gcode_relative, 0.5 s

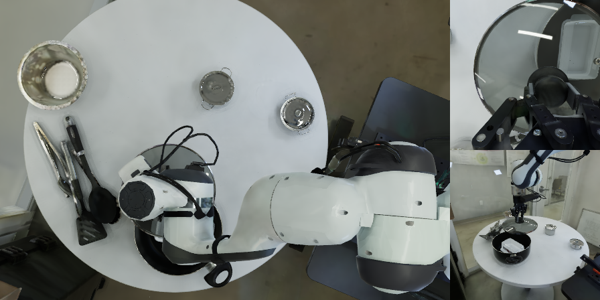R 615 197 205, -2 -1 -100, -24 97 -1, 47. Camera 486 94 1393, 3 -4 -100, -93 -38 -1

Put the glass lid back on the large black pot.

G91 G1 X-46.1 Y63.1 Z-1.5 A0.2 B-0.4 C0.0 S6.7
